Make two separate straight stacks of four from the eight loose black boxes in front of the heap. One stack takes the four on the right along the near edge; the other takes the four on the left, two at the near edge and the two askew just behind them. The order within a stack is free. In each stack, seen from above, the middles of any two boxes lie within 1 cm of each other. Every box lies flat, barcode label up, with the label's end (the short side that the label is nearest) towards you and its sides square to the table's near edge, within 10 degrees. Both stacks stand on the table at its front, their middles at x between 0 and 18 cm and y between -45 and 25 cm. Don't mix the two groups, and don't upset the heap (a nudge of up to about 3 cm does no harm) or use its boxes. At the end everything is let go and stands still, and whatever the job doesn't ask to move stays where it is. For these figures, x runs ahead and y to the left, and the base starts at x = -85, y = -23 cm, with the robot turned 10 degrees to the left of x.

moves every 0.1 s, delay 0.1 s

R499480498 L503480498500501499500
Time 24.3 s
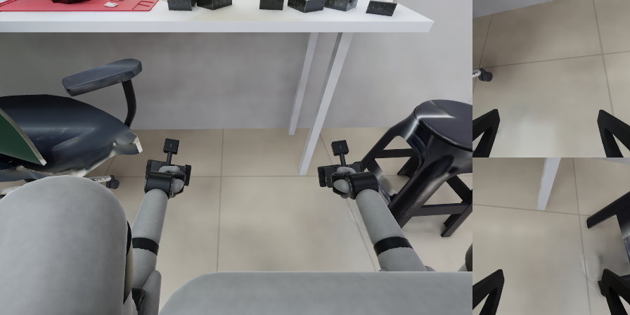C546 R587655385514566574598479501090e577602267 L444653384483563576597523502089e457603265

R499461495500500502500 L507460495
R499448494 L509446496502501498500
R502449491500501502500 L508447494501501497500
R501453488499501503500e501501496 L508449492500502497500
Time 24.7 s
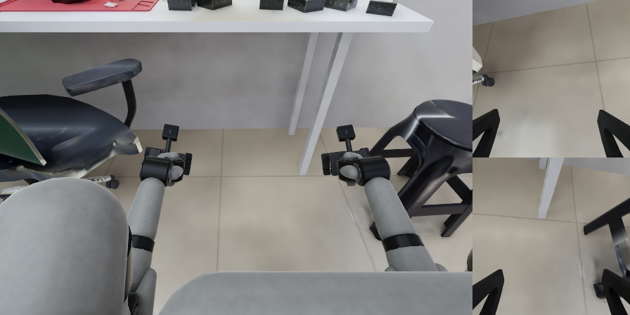C546 R586637385512564576598480501090e579602266 L447636383486563576598521501089e456603264

R500453489499501503500e500500500 L506449492500501497500
R499451491500500503500 L508447493500502497500e501498507
R497449493500500503500 L509445495501502497500e502496511
R497444495 L508440497502501498500
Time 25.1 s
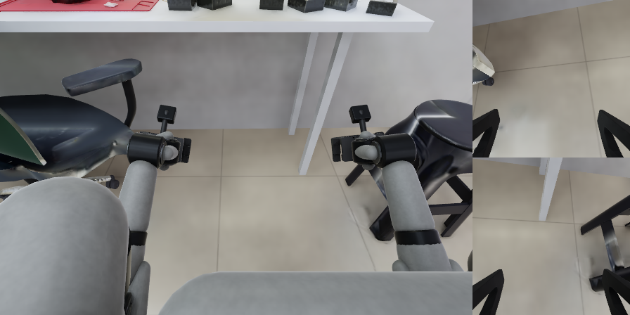C546 R586617380511565575599483500090e581601267 L450618378490566575598517498089e454601264

R497444495501500503500 L509441497502501497500
R497445494501499504500 L510440497502502496500
R497445494500499503500 L510441496502502496500
R495444495500499503500 L511440496502502497500
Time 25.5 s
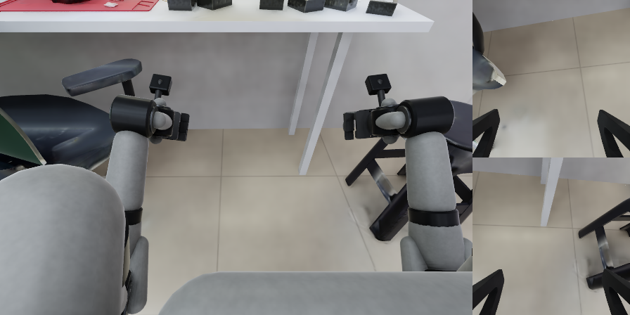C546 R585595378508566575599487501090e583597273 L454596376494566575599514496089e453597271

R500442495501501501500 L506441497504502499500
R504465496 L500462498501500500500
R502465495501499501500 L500462497502501499500
R498476495498500501500 L502471496499499499500
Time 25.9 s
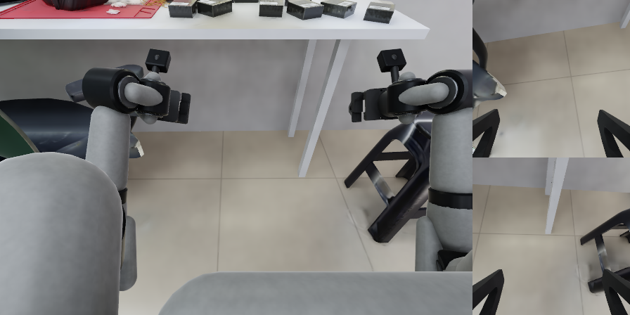C547 R583584373507563577599489499090e584593274 L457584374500563577599511491089e447593275

R501465495501499501500 L504462496502501499500
R498476495497501501500 L501474496500499499500
R500486496497502501500 L502482497498498499500
R498477495498499502500 L502473496500500499500
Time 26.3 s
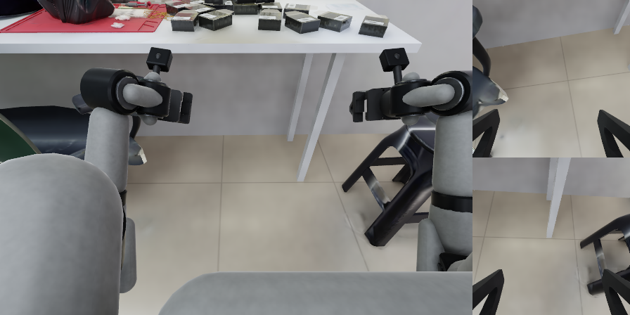C546 R584584374505563578600490501090e587595275 L459585373500562578599511491089e449595275

R501478495498501502500 L504475496498499499500
R502464495501500501500 L505463496502502498500
R499473495498501501500 L503473496498499498500
R500465495501499501500 L505463496502502498500
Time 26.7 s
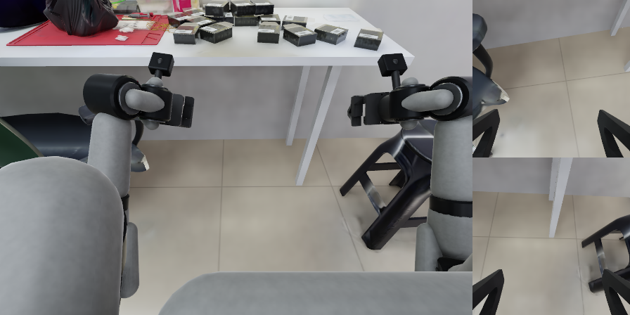C546 R581585375504563578600492501090e583596276 L459585375503563578599509489089e447596277

R500476495497501501500 L502474496500500499500
R501486496496502500500 L502482497497498499500
R500476495499500501500 L503473496500500498500
R500479495498501502500 L503475497498499499500
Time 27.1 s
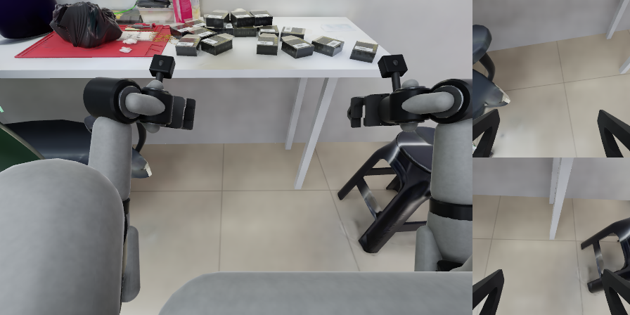C545 R584581375504563577600493501090e586591276 L463582374504563578599508489089e451592276

R500465495501499502500 L505463496502502498500
R497473495498501502500 L504473496500500498500
R500486496497502500500 L502483497497498499500
R499477495498500501500 L503474497499500498500
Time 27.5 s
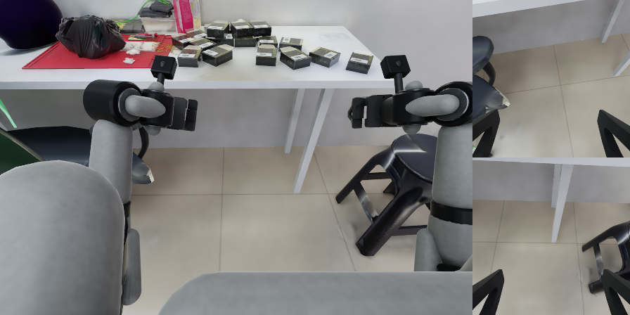C546 R581586373503562578600494501090e582597274 L462586373506562578599507487089e448597275

R500478495498501502500 L503476497498499499500
R501463496502500502500 L504464496502501499500
R499473496498501501500 L502472496498498499500
R501465495501499501500 L505462496502502498500
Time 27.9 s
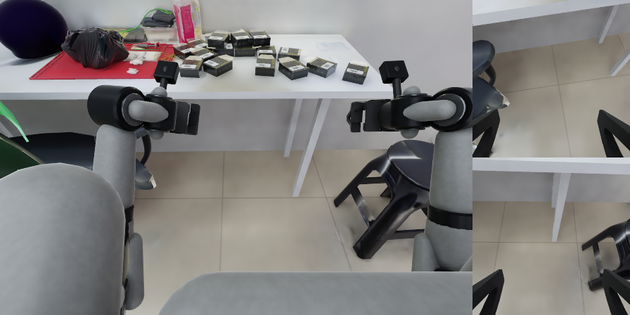C546 R584583372503562578600495500090e584595273 L466584372507563578599506486089e452595274

R498476495497500502500 L502473496500500498500
R500486496497502501500 L501483497497498499500
R498476495499500501500 L502473496500499499500
R500479495498501501500 L503474497498499499500
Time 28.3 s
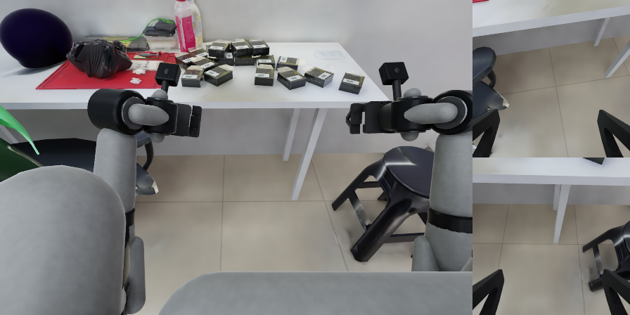C546 R584587366502563578600497500090e585597267 L469587367509563577599504485089e454597269

R501463496501499502500 L504463496502501498500
R498473496498500502500 L503472496498499498500
R501466495501500501500 L505464496502501498500
R499476495497501501500 L502474497499499499500
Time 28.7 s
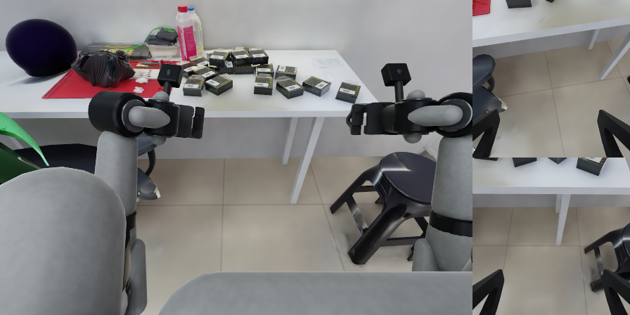C545 R585585364501562578600498500090e585597265 L472586365512562577598502483089e455597268

R500486496497502501500 L502484497497498500500
R499476495497501501500 L502475496499500498500
R500480495 L502477496498499498500
R501485498 L500485499
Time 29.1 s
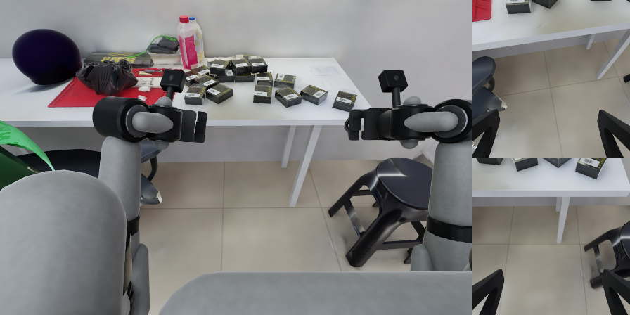C546 R580585368500563577600499501090e581597269 L468586367512563577599501484089e452597270

R500495498 L499494499
R502501499
R502503499
R501502499
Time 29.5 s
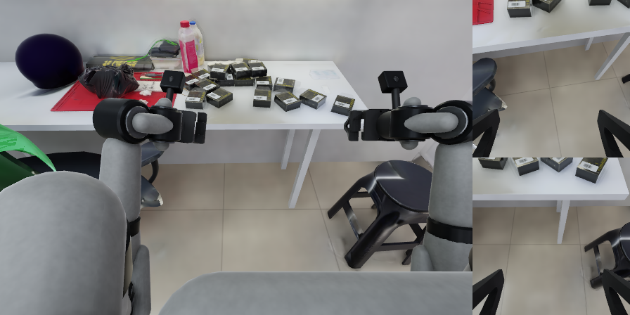C546 R580594365499564577600500501090e582604266 L470595365512563577599501484089e454605267

hold
hold
hold
hold
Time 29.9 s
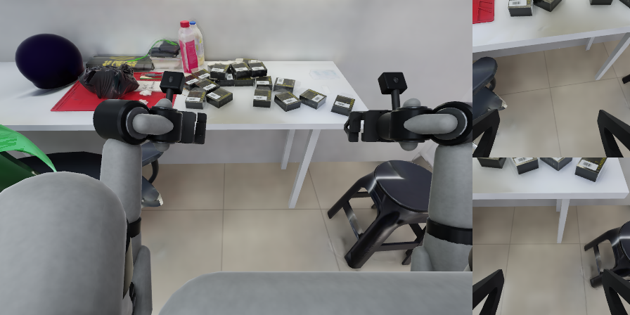C546 R580595365500564577600500501090e581604266 L469595365511563576599500485089e454605268

B505500501
B510501501
B515501501
B518501501
B519502501
B519502501
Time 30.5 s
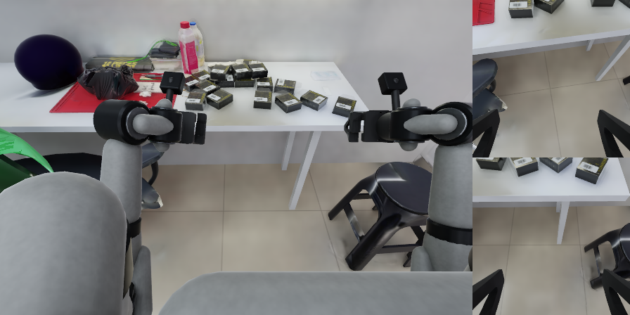C545 R585593371500564577600500501090e586602271 L473593370511563576599500485089e459603273

B519503501
B519503501
B519503501
B519502501
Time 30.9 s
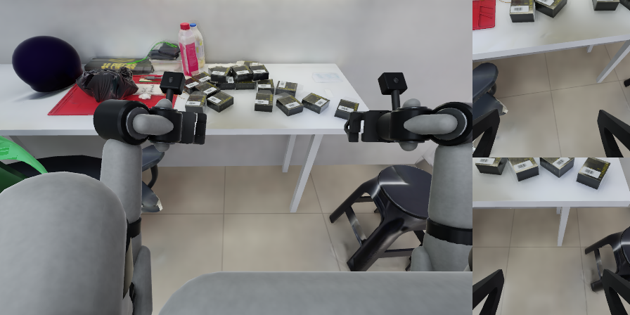C545 R580592368500564577600500500090e580601269 L469592368512563576599500485089e453602271

B519502501
B519502501
B519503501
B519503501
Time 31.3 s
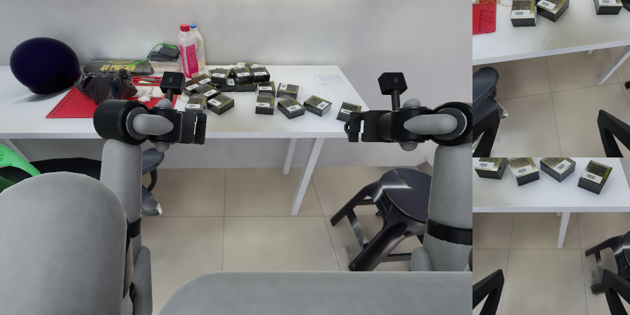C546 R579592366500564577600500501090e579602267 L467593366511563576599500485089e452602268

B519503501
B519503501
B519502501
B519502501
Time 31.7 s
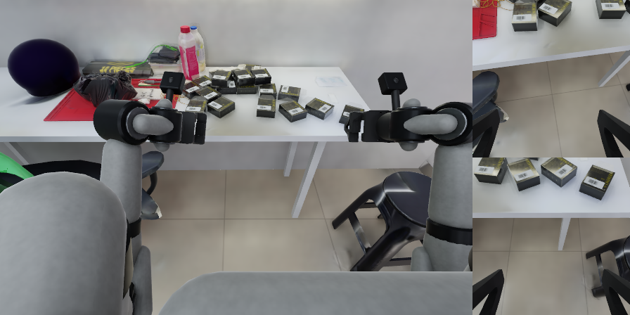C546 R582591371499564577600500502090e584601272 L471592369510563577599500486089e457602271

B519502501
B519503502
B519503501
B519503501
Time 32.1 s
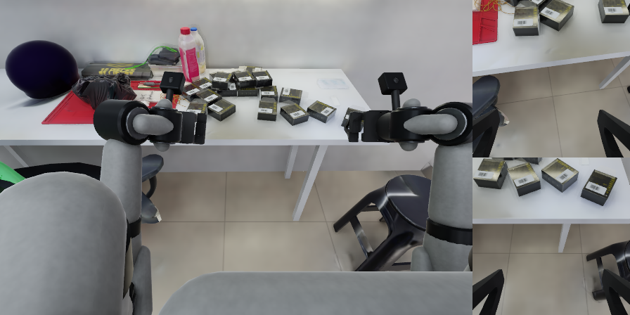C546 R583591366500564577600500501090e584600267 L471591366511563576599500485089e457601268

B519503501
B519502501
B519502501
B519502501
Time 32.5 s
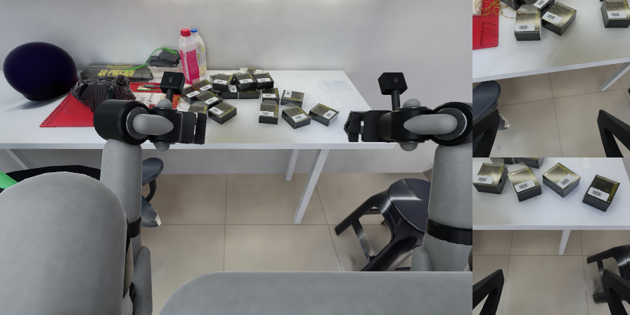C546 R580592366499564577600500501090e582602267 L469593366511563576599500485089e455602268

B519503501
B519503501
B519503501
B519503501
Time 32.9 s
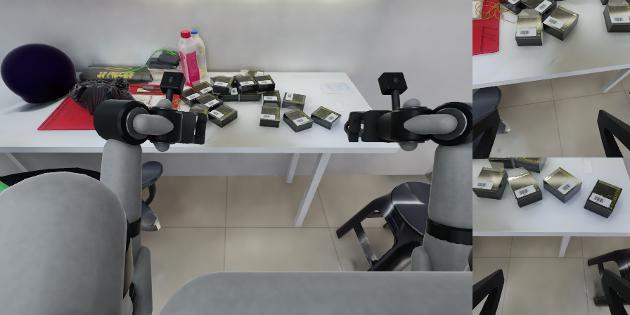C546 R579592365500564577600500500090e579602266 L468593366512563576599500485089e452602268

B519503501
B519502501
B519502501
B519502501
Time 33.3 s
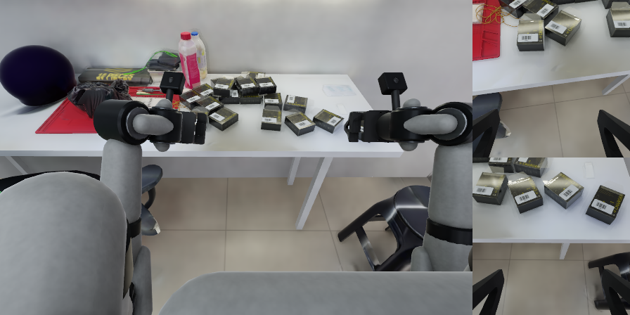C545 R581591369500564577600500500090e582600270 L470591369512563576599500485089e455601272

B519503501
B519503501
B519503501
B519503501
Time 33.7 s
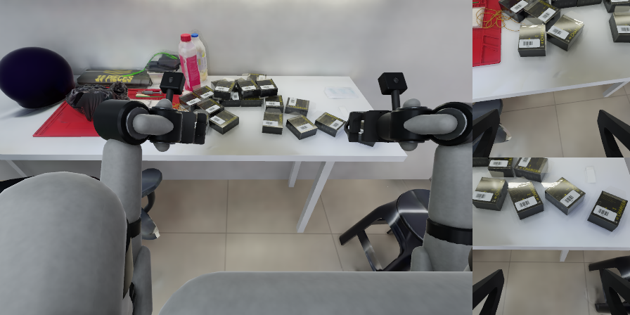C545 R579588370499564577600500502090e581597271 L468588369511563577599500486089e454598271

B519502502
B519502501
B519502501
B519503501
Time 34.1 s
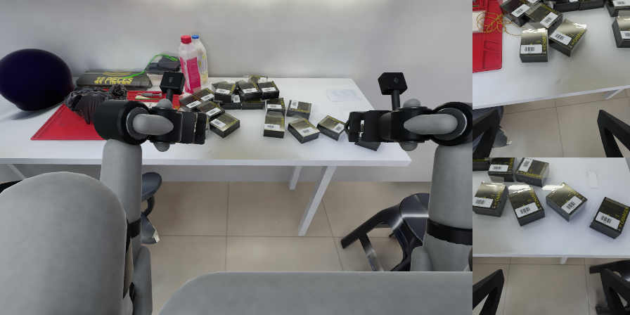C547 R579594365499564577600500502090e581603266 L468594364511563577599500486089e454604266

B519503501
B519503501
B519503501
B519502501
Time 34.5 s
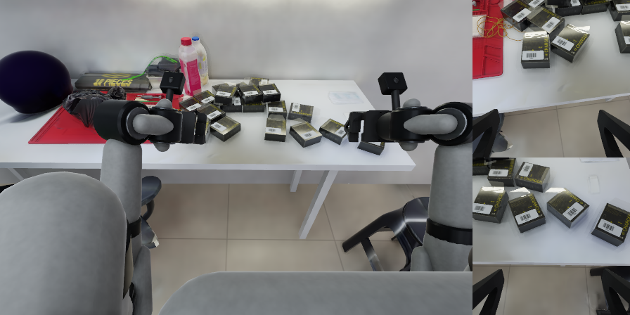C546 R581591368500564577600500500090e581600269 L470591368512563576599500485089e454601271

B519502501
B519502501
B519503501
B519503501
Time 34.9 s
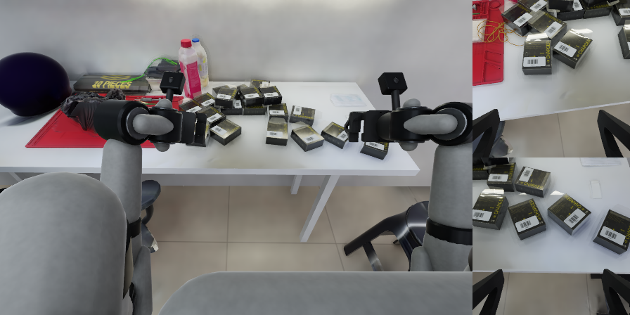C546 R582593366500564577600500501090e583603267 L471593366511563576599500485089e456603268

B519503501
B519503502
B519502501
B519502501
